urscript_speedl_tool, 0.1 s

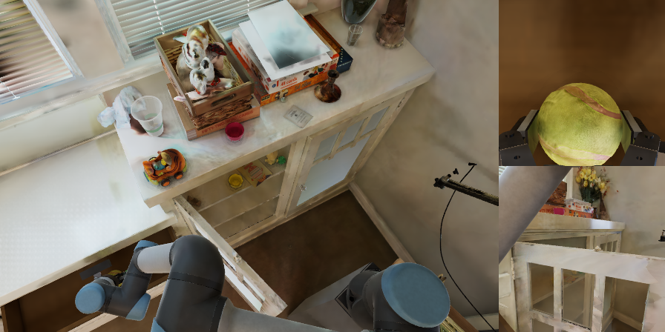R -479 1232 173, -16 94 31, 88 -1 47, 59. Camera 1256, 1 89 46, 100 -1 0

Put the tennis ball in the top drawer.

speedl(in_tool([-0.017, -0.003, 0.053, 0.00, 0.00, 0.00]), a=5)
rq_move(117)
